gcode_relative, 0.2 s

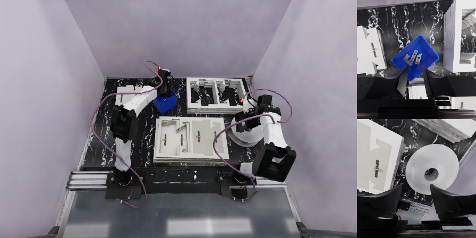R 261 -353 139, 39 17 -91, 39 -92 0, 88. L 486 112 149, 67 -4 -74, -6 -100 0, 42. Camera -191 35 956, 52 -2 -85, 0 -100 2

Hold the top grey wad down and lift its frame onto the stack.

T1 G91 G1 X0.0 Y0.0 Z0.0 A0.0 B0.0 C0.0 S54.5
T2 G91 G1 X-0.8 Y-1.0 Z11.6 A0.0 B0.0 C0.0 S42.2
